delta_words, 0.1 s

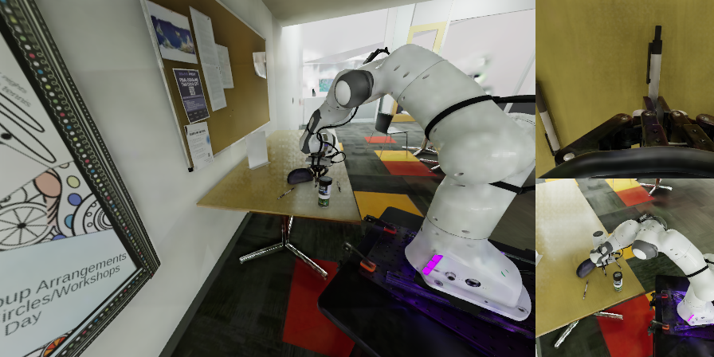R 271 536 994, 1 100 0, -94 1 35, 9. Camera 590, -3 45 89, 100 7 0

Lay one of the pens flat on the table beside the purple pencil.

R left 29 up 8 near 33 cw 6 tipleft 1 close 9
